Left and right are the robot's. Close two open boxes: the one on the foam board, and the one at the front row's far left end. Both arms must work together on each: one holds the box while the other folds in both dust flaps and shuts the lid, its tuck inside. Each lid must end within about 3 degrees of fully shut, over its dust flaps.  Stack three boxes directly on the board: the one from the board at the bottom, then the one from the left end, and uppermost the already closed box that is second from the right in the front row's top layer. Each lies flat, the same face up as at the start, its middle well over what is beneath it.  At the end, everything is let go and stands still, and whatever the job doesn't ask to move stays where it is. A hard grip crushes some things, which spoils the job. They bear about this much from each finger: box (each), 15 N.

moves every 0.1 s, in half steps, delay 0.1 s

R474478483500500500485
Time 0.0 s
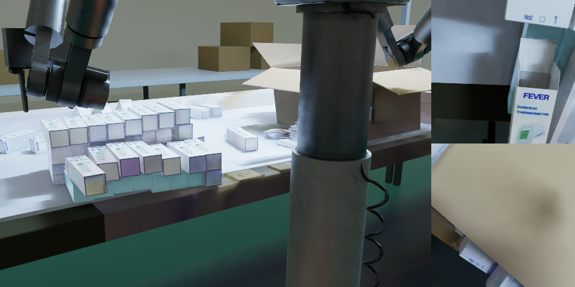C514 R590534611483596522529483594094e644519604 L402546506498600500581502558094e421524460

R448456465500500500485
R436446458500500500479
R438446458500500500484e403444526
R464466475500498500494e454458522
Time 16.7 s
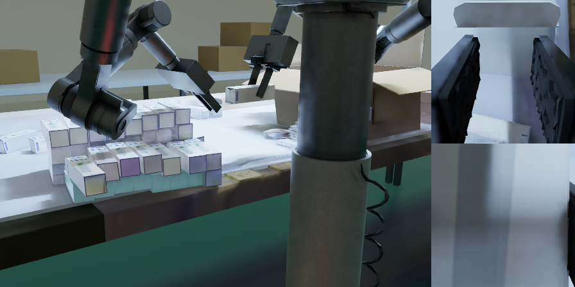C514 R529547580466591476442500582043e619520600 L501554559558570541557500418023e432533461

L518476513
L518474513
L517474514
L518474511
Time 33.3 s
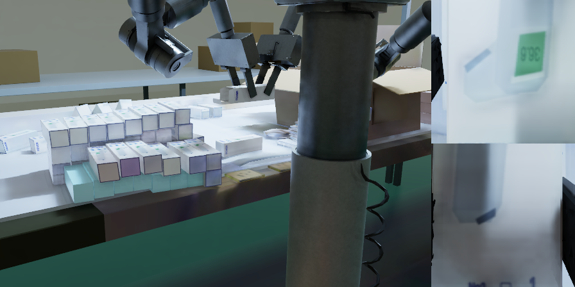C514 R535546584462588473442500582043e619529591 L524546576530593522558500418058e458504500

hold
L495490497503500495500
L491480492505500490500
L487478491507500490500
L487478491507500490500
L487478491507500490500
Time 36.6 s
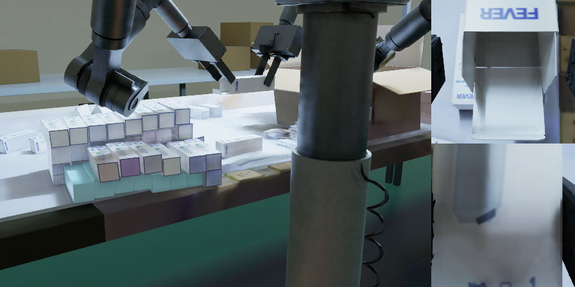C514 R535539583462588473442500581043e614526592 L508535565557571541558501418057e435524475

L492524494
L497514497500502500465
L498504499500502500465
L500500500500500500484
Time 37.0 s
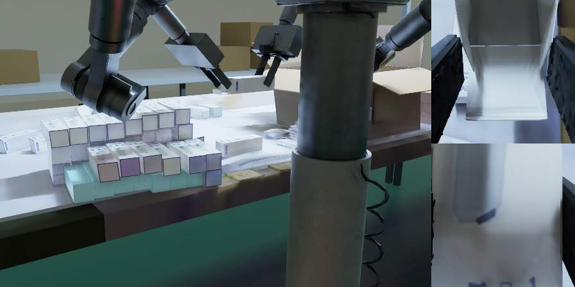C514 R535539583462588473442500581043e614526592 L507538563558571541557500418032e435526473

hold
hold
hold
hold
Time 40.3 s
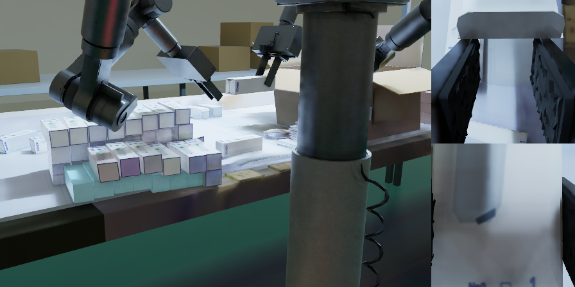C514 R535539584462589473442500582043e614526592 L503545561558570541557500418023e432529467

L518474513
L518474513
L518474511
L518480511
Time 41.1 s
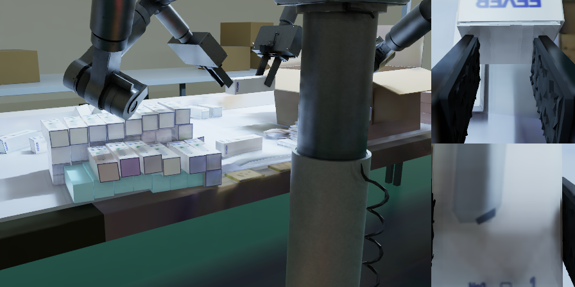C514 R535539584462589473442500582043e614526592 L509537565558571541557500418023e436525474

L502498501
L493480492500502500505e497494503
L485462486500506500505e485484506
L493442490500518500511
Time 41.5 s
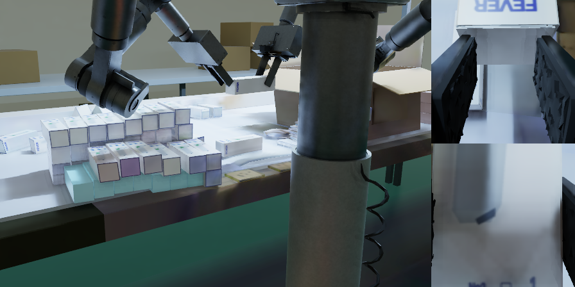C514 R535539584462589473442500582043e614526592 L509535565558571539556500417027e435523476

L502428493500530500509
L505422494500532500512
L507422494500532500509
L507422494502534499512
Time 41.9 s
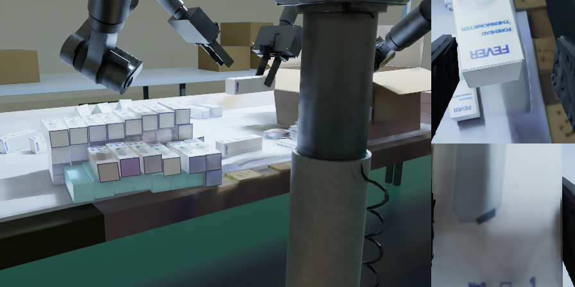C514 R535539584462589473442500582043e614526592 L509521563565571527538500407044e432510485

L507420494500534500509
L508420493499532498512e495406547
L509420495499532498509e500406544
L503454497500518500500
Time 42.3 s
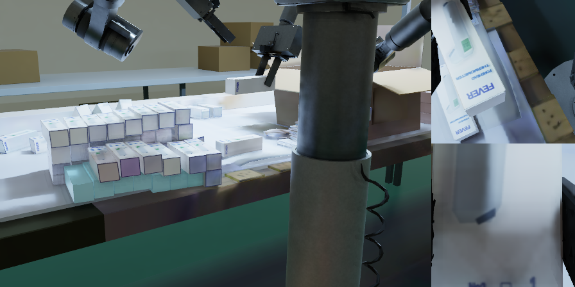C514 R535539584462589473442500582043e614526592 L510505561570570510513500401062e431494494

L504484499
hold
hold
hold
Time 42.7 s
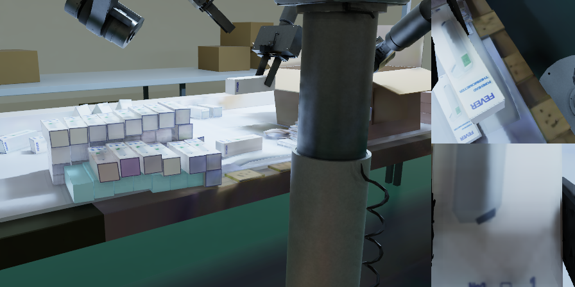C514 R535539584462589473442500582043e614526592 L511500561571570507508501400064e431488497

L497508497501502504500e500502500
L489528491505508509500e497506497
L482552480511518516500e495514491
L470574469515528523500e492522488
L461592459517536528500e491528484
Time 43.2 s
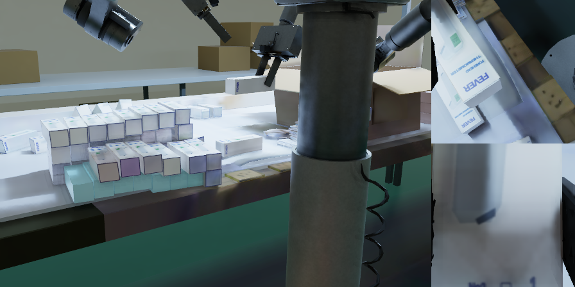C514 R535539584462589473442500582043e614526592 L508508558565576504498507400064e431490496

L452602451517542530500e491532482
L446608445518548532500e489536478
L443608440516552533500e491538476
L442602436511556532500e493536477
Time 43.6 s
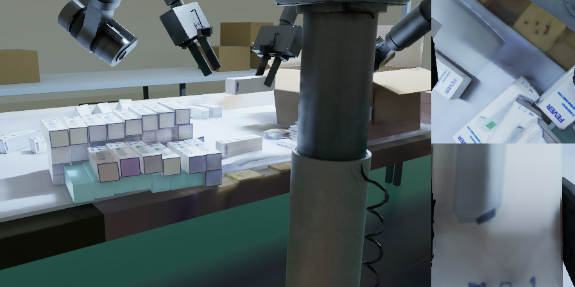C514 R535539584462589473442500582043e614526592 L498530548546589497463516409064e429497492

L441594434509558531500e493536477
L444582435506556527500e493534475
L447572440505552524500e493532477
L453558447502548520500e496528478
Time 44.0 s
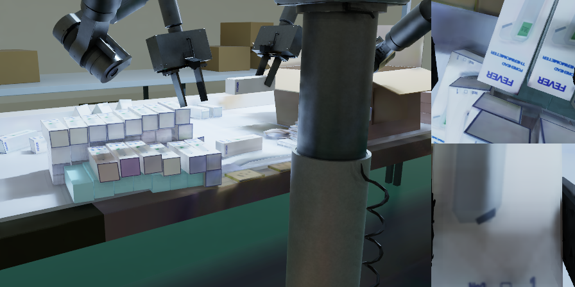C514 R535539584462589473442500582043e614526592 L484550533520597488422508438064e427504487

L462546455500540515500e497524482
L474532468499530511500e498518486
L484518482500516506500e500510492
L494506493e499504496
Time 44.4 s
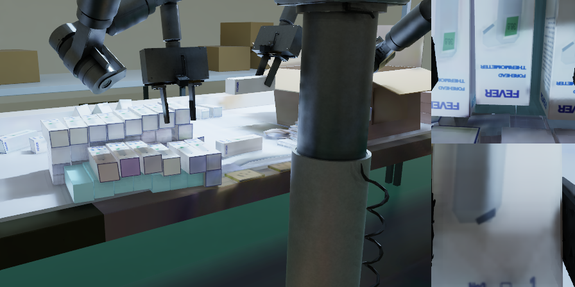C514 R535539584462589473442500582043e614526592 L478557526509598485410501456064e427508483

hold
hold
hold
hold
R499512504 L499506502501500502493
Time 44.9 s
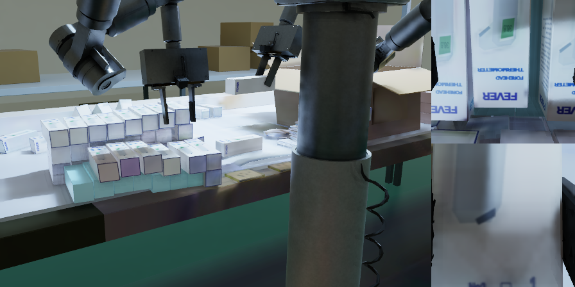C514 R535539584462589473442500582043e615526592 L478557526508599485410501457064e427510483

R496522507 L498512507502500501493
R494526508 L498516509502500501491e531538491
R494526508 L498516509502500501492e541548490
R496526507 L504518507504500501490
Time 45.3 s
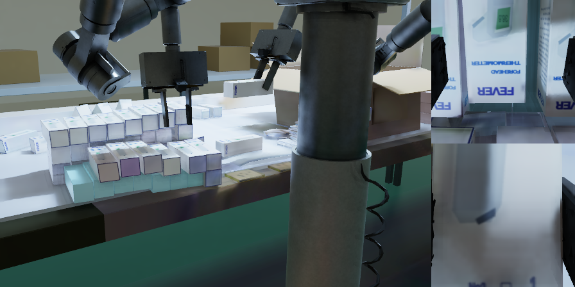C514 R534543584462588473441500581043e616527591 L477560527507599486409500458053e429513482

R496526509 L498516509505500503492
R496526509 L496514509502500501490e531532491
R494526508 L498516509502500501492e540540488
R494526508 L502518508504498501490
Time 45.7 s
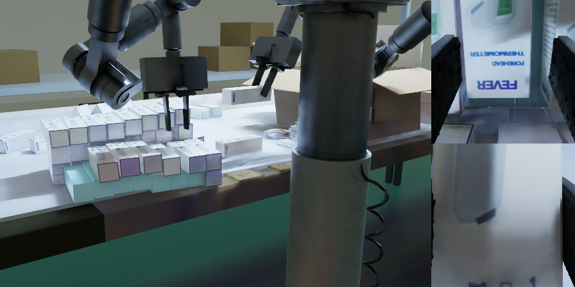C514 R533548586462588473441500581043e617529590 L477563529505599489409500458039e434518480

R495526510 L498516509504498501492
R496526509 L498514509502500501490e522522491
R496526507 L498514509504500501492e531526491
R494526508e500512487 L500516508504500501490
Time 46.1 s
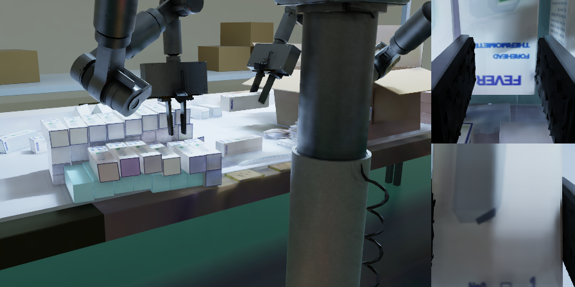C514 R531553588462588473441500581043e619531589 L476566531504600492410500457026e438523479

R494526508 L498516507503500503492
R494526508 L498516507502500501492
R494526508500502500500 L498516507502500501494e522520491
R496526507 L499516504502500501495e528524490
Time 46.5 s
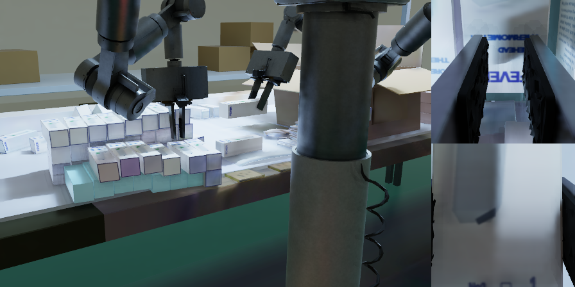C514 R530559590462588473442500581043e619532588 L476569532503600495410500457014e440526477

R496526507 L503514503
R495526510 L501514502
R495526510 L500514500
R496526507 L500514500e519516492
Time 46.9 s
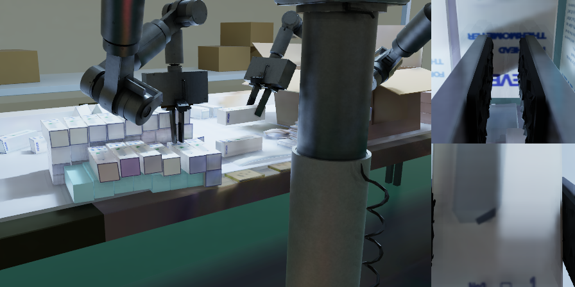C514 R529564592461588473442500582043e620533586 L476572533503600495410501457011e444529476

R496526507 L500514500e522516491
R494526508 L504508493
R494526508 L507502488
R496524507 L509500483
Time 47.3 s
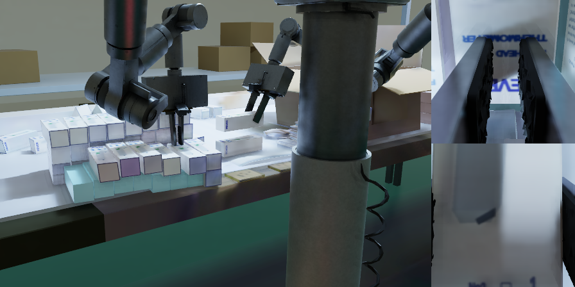C514 R528570594461588473442500582043e621534586 L476574532503600496410501457011e446532474

R496524507 L509500483
R497522505 L508502483e519518488
R499520502 L508502483e521518487
R500520500 L509502483
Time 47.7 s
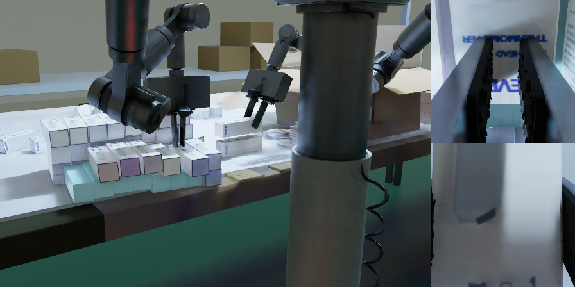C514 R527574595461588473443500582043e621535585 L478574529502600496410501457011e448534472

R499522498 L509500483
R501512498500500500515 L505492490
R502504499500502500515 L501484498
R502482501500502500507 L504476493495500497507
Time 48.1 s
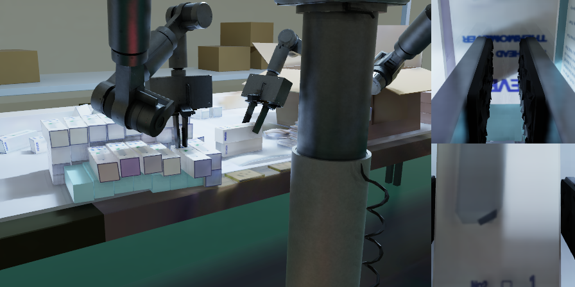C514 R527578595461588473443500582055e622536584 L479574526502600495410500457011e450535471

R503462503 L508470485488500493507e514488521
R505442503 L512462478478500490518
R507428504 L515458473473500487516
R507424504 L516458470473500485520
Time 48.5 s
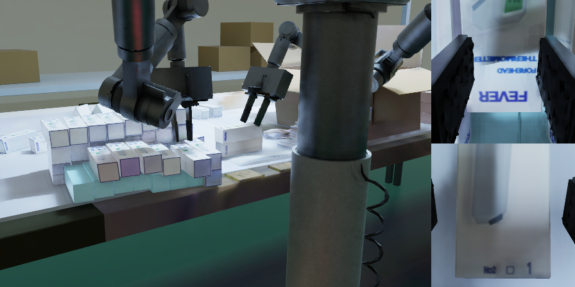C514 R528569595462588473443500582059e620534586 L481568522508598483409500457031e452532475

R507424504 L518458470471500486515e480464533
R507424504500498500505 L518458470471500486520e469460530
R507424504500498500505 L512456469473500487516
R505456503 L508474483485500492500
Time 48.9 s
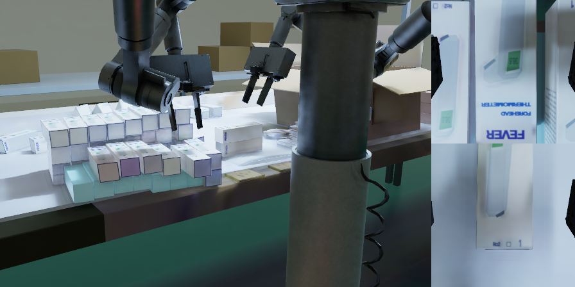C514 R530554595462588473443500582063e617528591 L484559515518591463410501457062e451526482

R502488501 L503492497e491492505
Le488494501
hold
hold
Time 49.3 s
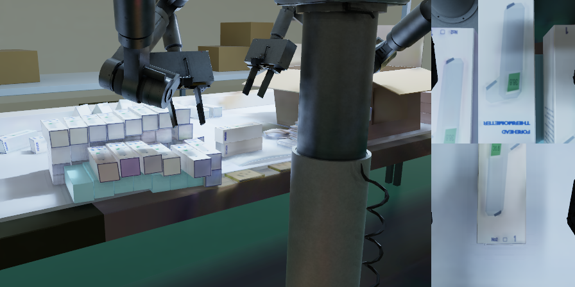C514 R530549596461588473443500582064e616526593 L485557514520589459410501457064e451525483

hold
L506508492498500499500
L508516483493500498500
L509518481493500498500e468496491
L509518481493500498500e455492490
L505518480493500498495
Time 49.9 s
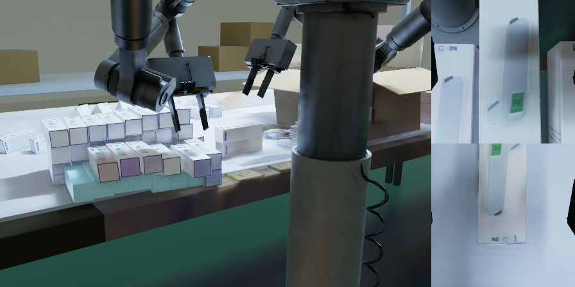C514 R530549596461588473443500582064e616526593 L487560511522587456410501457064e448525481

L507518481493500498495
L509518483494500495500e480500489
Re491506490 L511520480494500495500e476500488
Re489506491 L506518479493500498500
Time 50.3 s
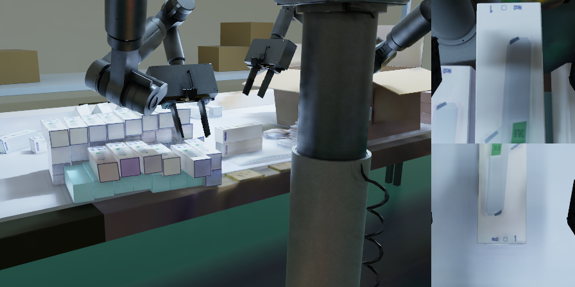C514 R530549596461588473443500582064e616526593 L488563507524584452410501457060e445526479

L507518481493500498500
L509520481493498496500
L511518480493498496500
L509518481493500498494
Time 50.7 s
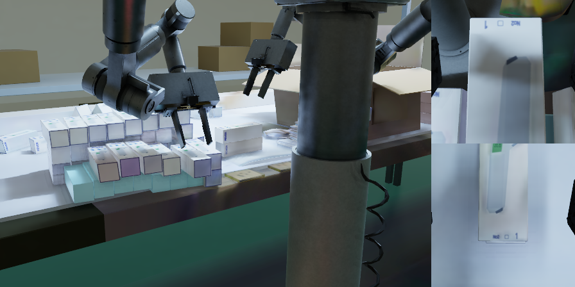C514 R530550596462588473443500582064e615527592 L490567503526582448410501456060e444527477

L509518481493500498494
L508522483495500497500
L508524485495500497500
L505524490
